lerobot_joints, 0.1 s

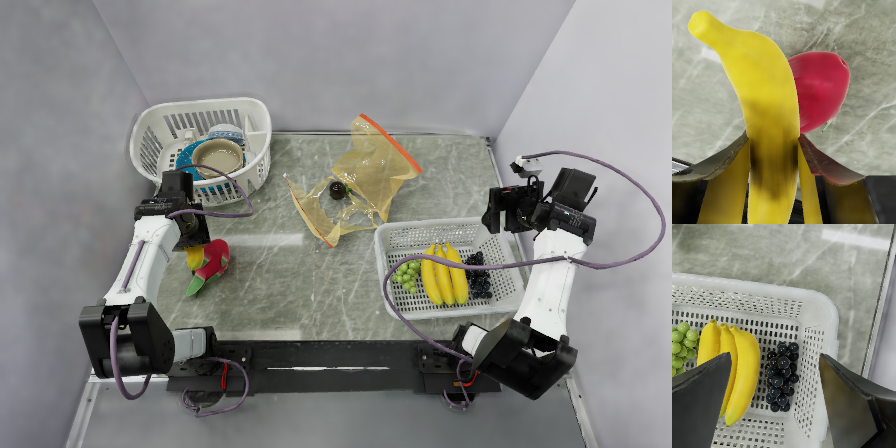R joints -30 66 67 -52 -29 -29, 278 -387 242, 72 15 -67, 19 -98 -1, 69. L joints 4 73 60 -54 -12 -12, 256 350 147, 37 22 -90, 32 -94 -10, 35. Camera -174 12 962, 51 -2 -86, -1 -100 1
{"right_j1.pos": -29.5, "right_j2.pos": 66.4, "right_j3.pos": 67.5, "right_j4.pos": -51.6, "right_j5.pos": -28.8, "right_j6.pos": -29.4, "right_grip.pos": 79, "left_j1.pos": 3.8, "left_j2.pos": 73.0, "left_j3.pos": 59.7, "left_j4.pos": -53.8, "left_j5.pos": -11.8, "left_j6.pos": -11.6, "left_grip.pos": 41}

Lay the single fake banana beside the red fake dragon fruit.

{"right_j1.pos": -29.5, "right_j2.pos": 66.4, "right_j3.pos": 67.5, "right_j4.pos": -51.6, "right_j5.pos": -28.8, "right_j6.pos": -29.4, "right_grip.pos": 80, "left_j1.pos": 11.1, "left_j2.pos": 74.1, "left_j3.pos": 57.2, "left_j4.pos": -46.8, "left_j5.pos": -5.9, "left_j6.pos": 0.4, "left_grip.pos": 0}
